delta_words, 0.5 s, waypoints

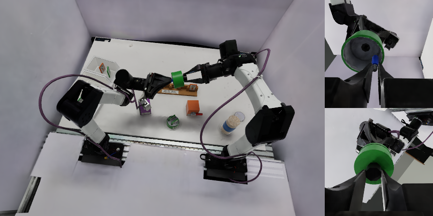R 116 590 460, -86 50 9, 24 55 -80, 24. L 42 621 462, 96 -11 -24, 14 99 8, 11. Camera 891, 2 88 47, 100 -2 0

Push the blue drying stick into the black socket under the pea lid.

R down 3 away 2 tipaway 0 close 24 L left 45 up 6 near 24 tipnear 9 tipleft 3 close 11
